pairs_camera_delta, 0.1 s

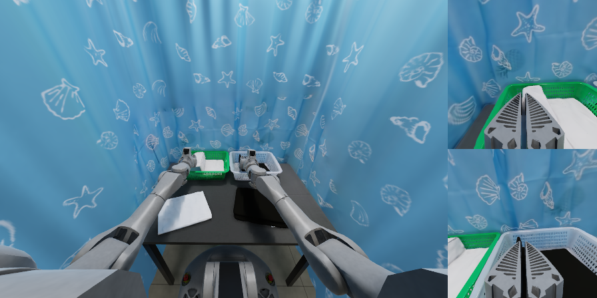R 144 60 917, -3 -20 98, 100 8 5, 9. L -227 48 923, -6 -20 98, 100 5 8, 9. Base. Camera 656, 0 -86 -50

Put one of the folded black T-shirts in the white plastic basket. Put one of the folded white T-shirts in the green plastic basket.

R: position x=-7 y=+4 z=+2 rotation rx=-0.1 ry=-0.1 rz=+0.3 grip=-9 | L: position x=-5 y=+5 z=+3 rotation rx=+0.0 ry=+0.0 rz=+0.0 grip=-9 | base forward=+0 left=+0 turn_left=+0.0
